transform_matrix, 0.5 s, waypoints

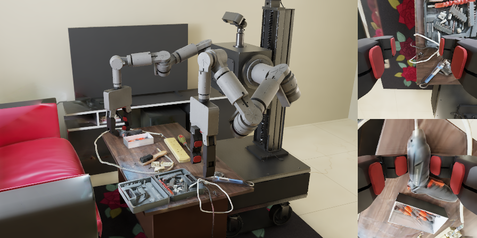R 578 -384 18, 0 1 -100, -87 -49 -1, 28. L 384 426 157, 1 0 -100, -3 -100 0, 106. Camera 936 1683 870, -32 -88 -34, -94 34 0
right matrix: 0.494 -0.869 0.004 0.578 -0.869 -0.494 0.005 -0.384 -0.003 -0.006 -1.000 0.018; gripper: 0.028
left matrix: 1.000 -0.030 0.009 0.384 -0.030 -1.000 -0.001 0.426 0.009 0.000 -1.000 0.157; gripper: 0.106

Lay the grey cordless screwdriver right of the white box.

right matrix: 0.492 -0.871 0.013 0.579 -0.871 -0.492 -0.001 -0.383 0.007 -0.011 -1.000 0.020; gripper: 0.068
left matrix: 1.000 -0.030 0.010 0.384 -0.030 -1.000 -0.001 0.426 0.010 0.000 -1.000 0.157
